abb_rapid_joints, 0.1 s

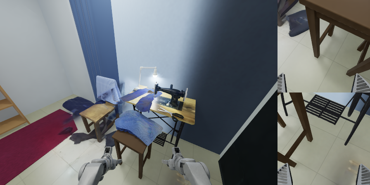R joints -67 0 0 -101 -1 -55 0, 437 -234 -195, 49 0 -87, 0 -100 0, 119. L joints 68 -1 0 -103 -1 55 1, 438 222 -190, 51 -1 -86, 1 -100 1, 119. Base. Camera 46 23 659, 87 0 -50, 0 -100 0
T_ROB_R: MoveAbsJ [-66.7,0.0,0.4,-101.4,-0.5,-55.1,0.5], vmax, fine, tool0;
T_ROB_R: g_MoveTo 118.9;
T_ROB_L: MoveAbsJ [67.5,-0.7,0.1,-102.6,-0.8,54.5,0.7], vmax, fine, tool0;
T_ROB_L: g_MoveTo 118.7;
Set_base [0.0,0.0,0.0];

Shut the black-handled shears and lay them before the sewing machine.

T_ROB_R: g_MoveTo 119.6;
Set_base [8.4,-4.9,0.8];
